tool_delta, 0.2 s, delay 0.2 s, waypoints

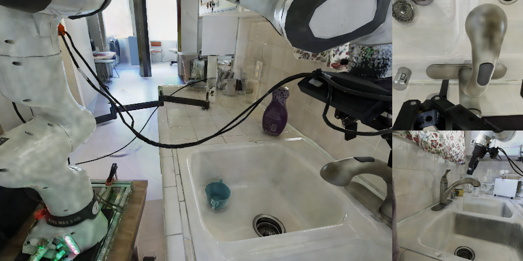R 343 209 327, 34 94 6, -18 0 98, 87. Camera 433, 1 47 88, 100 -3 0

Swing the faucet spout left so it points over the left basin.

R504503548501500503456
